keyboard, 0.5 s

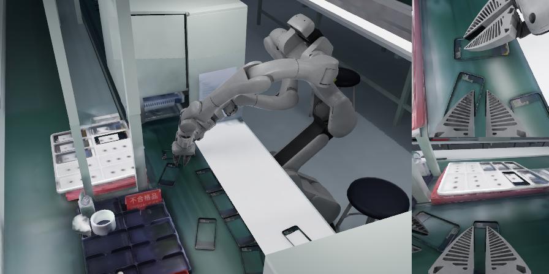R -154 1215 1688, -77 62 -15, -19 0 98, 23. L -121 1221 1563, -15 94 32, 99 12 10, 23. Camera 1273, 0 56 83, 100 0 0

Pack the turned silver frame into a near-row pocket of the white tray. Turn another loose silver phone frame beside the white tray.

R> d47 f8 s15 e1 j1 L> a4 f2 s16 k4 e15 j1
